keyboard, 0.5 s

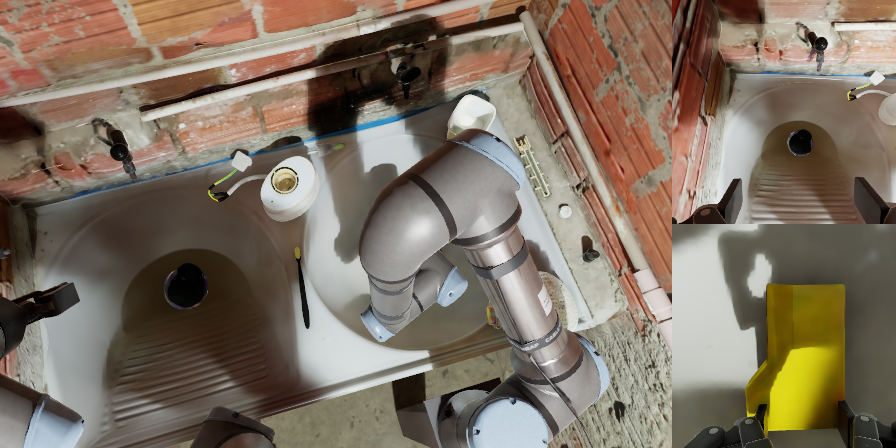R 178 1389 297, 10 98 -15, 95 -5 32, 54. L -412 748 142, -11 89 44, 96 -2 29, 88. Camera 1201, 0 95 32, 100 0 0

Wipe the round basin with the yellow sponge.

R> d1 f7 x40
